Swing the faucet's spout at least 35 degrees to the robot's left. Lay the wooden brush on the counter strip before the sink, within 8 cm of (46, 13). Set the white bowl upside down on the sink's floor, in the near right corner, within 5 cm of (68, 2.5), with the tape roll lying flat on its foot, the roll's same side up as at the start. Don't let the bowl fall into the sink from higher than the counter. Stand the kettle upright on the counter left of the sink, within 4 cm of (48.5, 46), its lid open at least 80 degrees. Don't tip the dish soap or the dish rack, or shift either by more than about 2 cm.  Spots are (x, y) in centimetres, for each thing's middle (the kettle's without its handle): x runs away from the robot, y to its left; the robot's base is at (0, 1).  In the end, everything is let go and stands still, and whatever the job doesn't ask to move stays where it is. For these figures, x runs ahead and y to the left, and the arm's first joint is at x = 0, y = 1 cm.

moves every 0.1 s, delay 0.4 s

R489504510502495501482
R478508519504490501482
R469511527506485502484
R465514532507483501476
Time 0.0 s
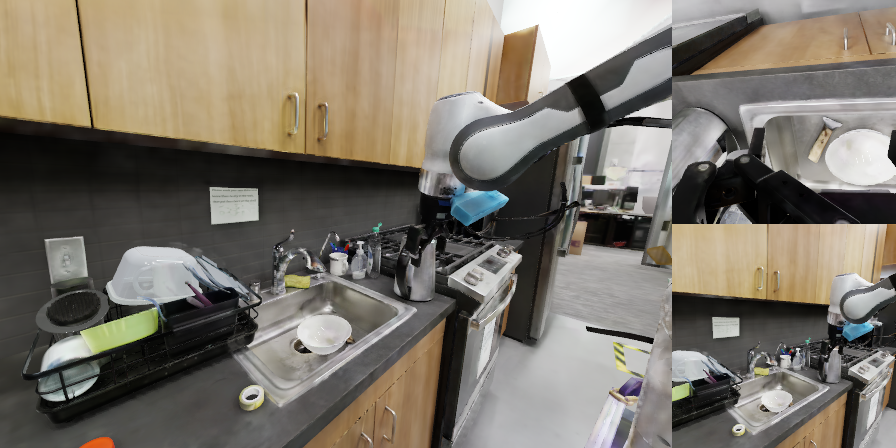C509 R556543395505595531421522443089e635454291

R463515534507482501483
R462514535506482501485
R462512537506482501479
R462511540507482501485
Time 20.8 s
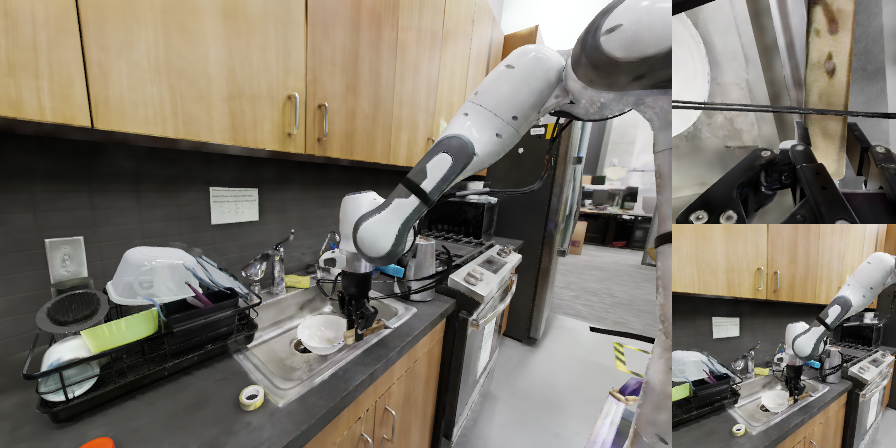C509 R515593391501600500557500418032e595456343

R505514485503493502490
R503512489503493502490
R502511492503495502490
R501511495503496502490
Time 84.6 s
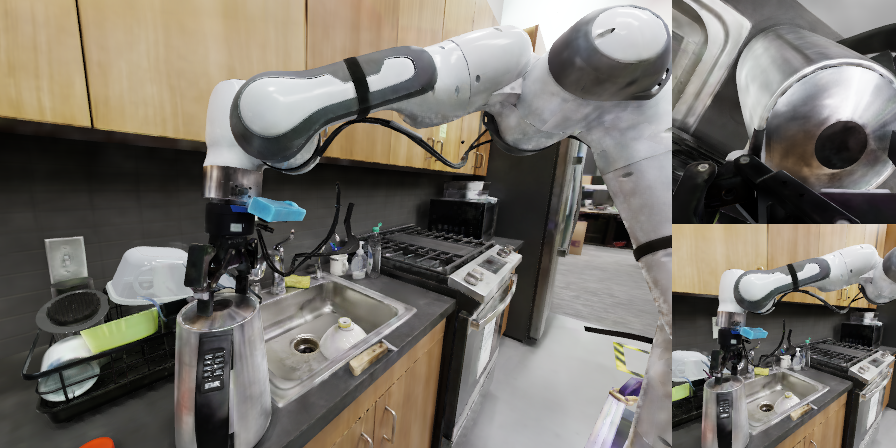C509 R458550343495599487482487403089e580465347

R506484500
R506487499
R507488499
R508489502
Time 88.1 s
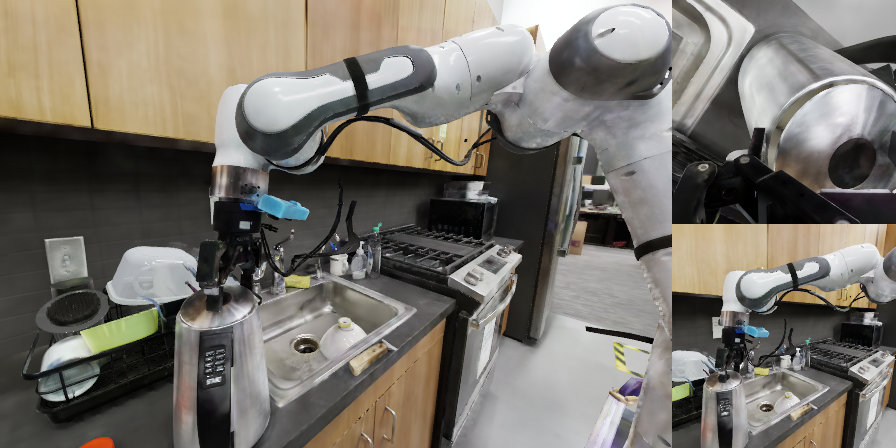C509 R460550345496599484487483402089e581464348

R492476485
R493470482
R496468479
R498466475
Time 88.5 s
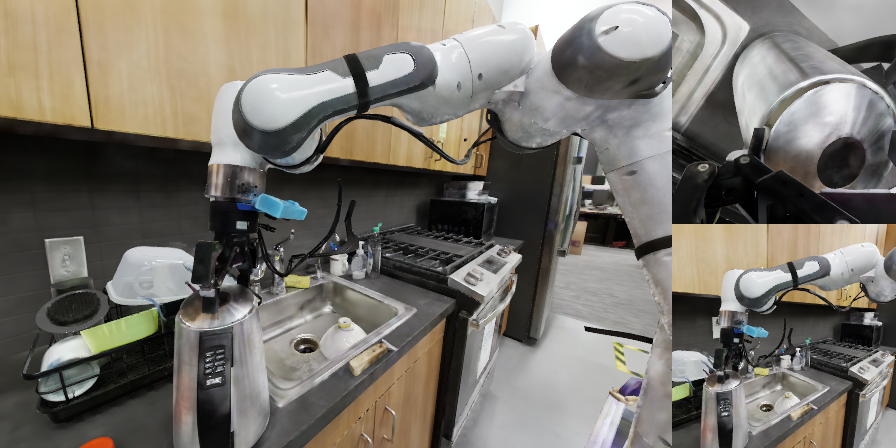C509 R459550343496599484488484402089e580464347

R499465472
R501468468
R502470464
R504476461
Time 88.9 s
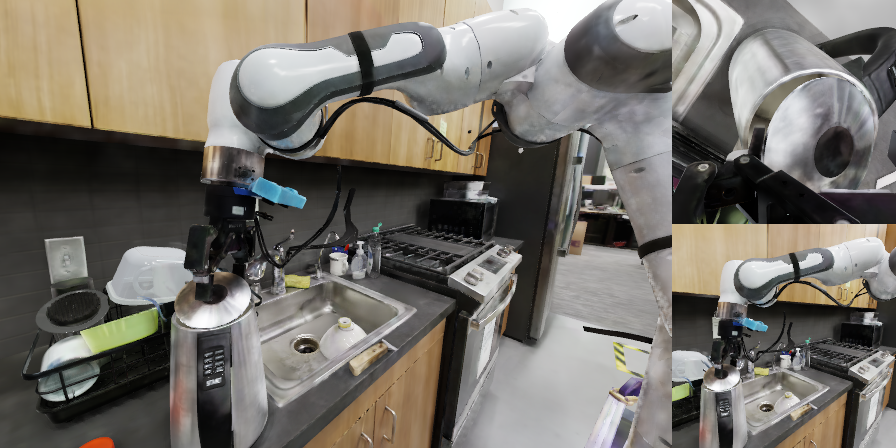C509 R458543340494599484489484402089e582462344

R504481460
R504487467
R505493474
R505496480
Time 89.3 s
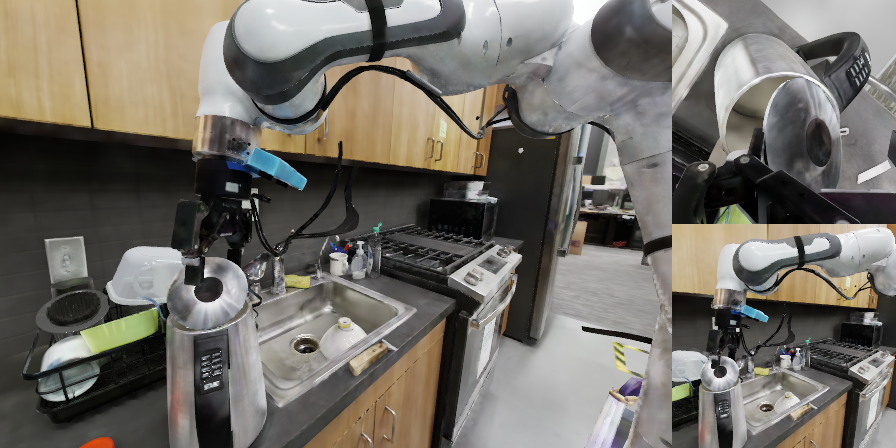C509 R459534333494599484489484402089e584460340

R505497483
R505490493
R504483502
R504465506
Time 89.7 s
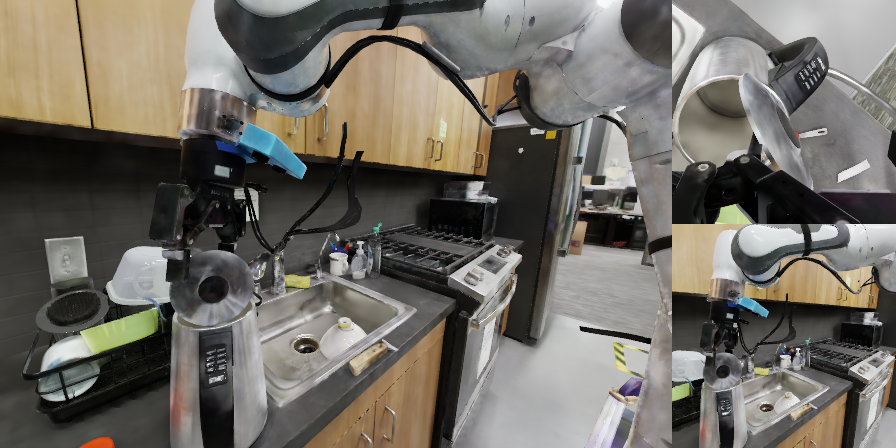C509 R461530324494598484489483402089e585458336

R503447508
R502437511
R501434513
R499453510
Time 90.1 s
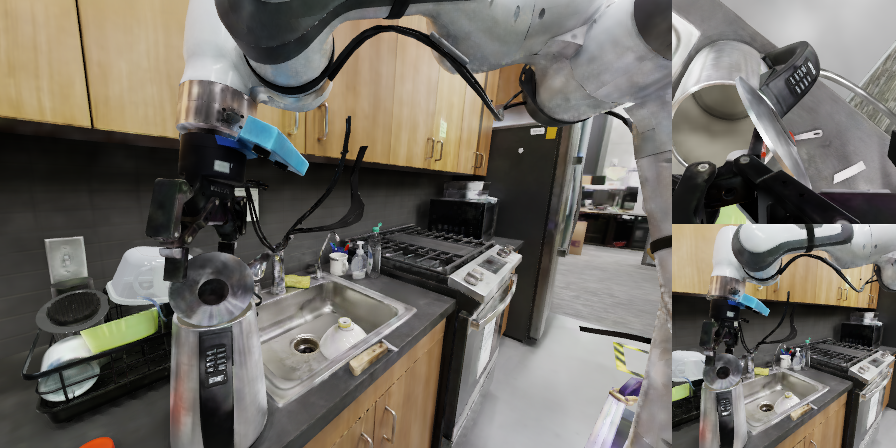C509 R462528323494598484489483402089e586457335

R498473506
R497490503
R496498501
R496499501
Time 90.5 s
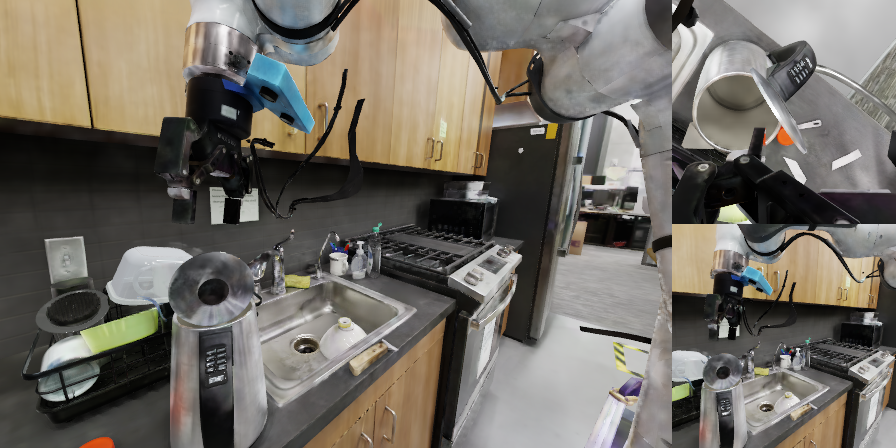C509 R463512326494599485488484402089e587457334

R496499501
R495499501
R495500501
R496500501
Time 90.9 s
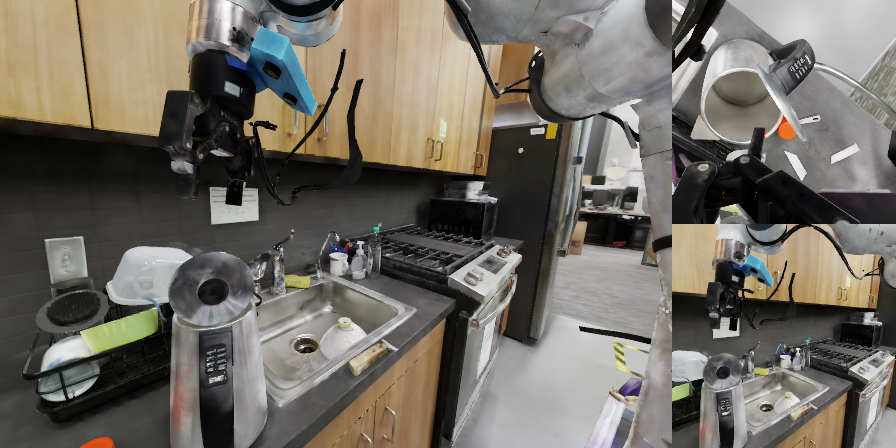C509 R464507327494599485488484402089e587457334

R498500501
hold
hold
hold
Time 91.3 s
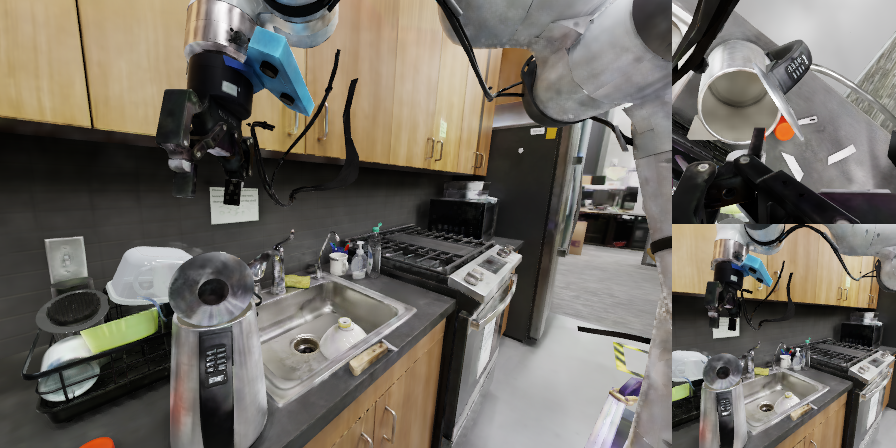C509 R463507327495598483488482402089e585458335

hold
hold
hold
hold
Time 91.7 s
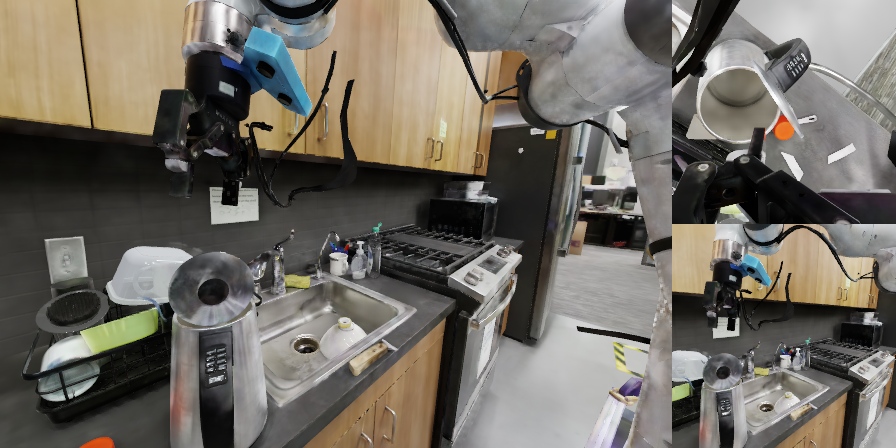C509 R462507327495598482488482402089e584458336

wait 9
R501501500
R501502500
R501502500
hold
hold
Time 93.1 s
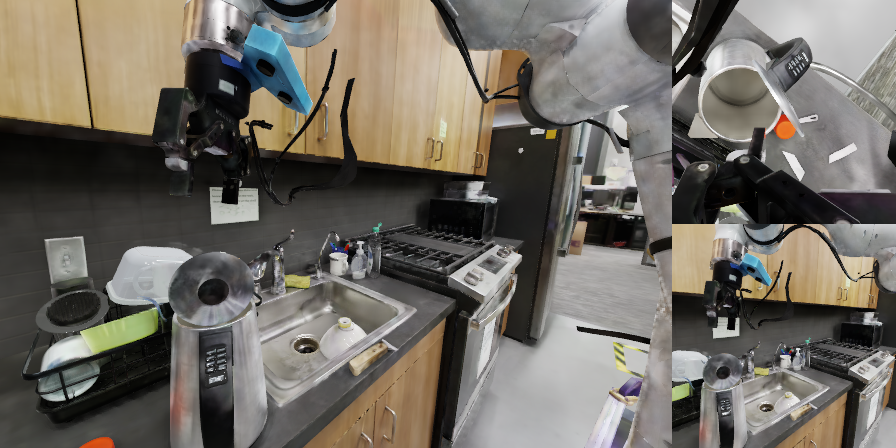C509 R462507327495598483488483402089e584458336

hold
hold
hold
hold
hold
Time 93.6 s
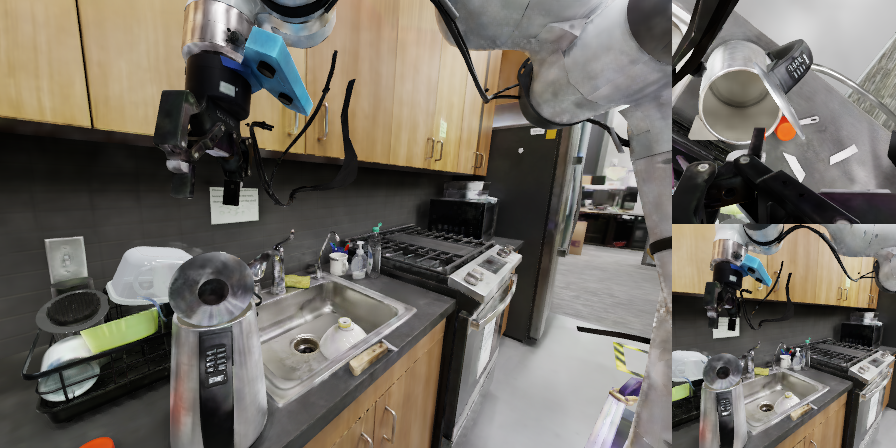C509 R463507327495598483488483402089e585458335

hold
hold
hold
hold
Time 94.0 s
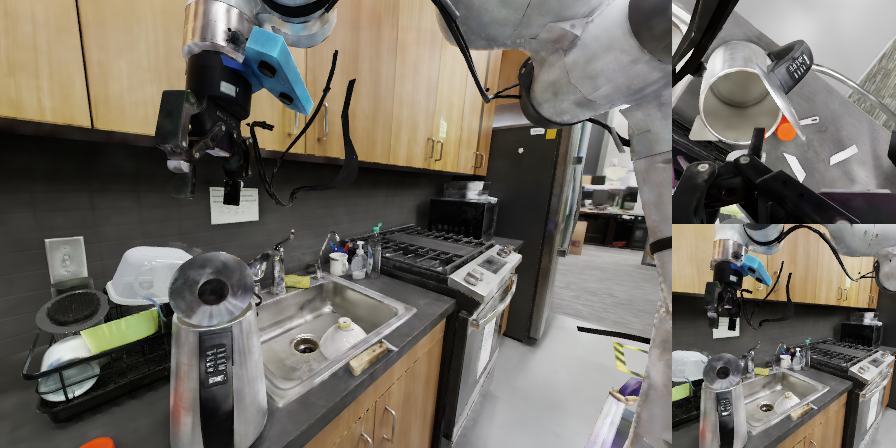C509 R463507327495599484488483402089e585458335

done
